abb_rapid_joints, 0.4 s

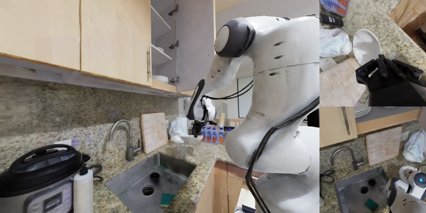R joints -52 -5 9 -145 9 168 -98, 412 -390 354, 36 -32 -88, -66 58 -48, 6. Camera 39 401 590, 70 -71 1, -71 -70 -2
MoveAbsJ [-51.5,-4.8,8.9,-145.5,8.8,168.2,-97.6], vmax, fine, tool0;
g_MoveTo 5.6;

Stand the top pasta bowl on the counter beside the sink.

MoveAbsJ [-53.4,3.7,8.0,-144.7,8.6,179.7,-96.9], vmax, fine, tool0;
g_MoveTo 0.4;
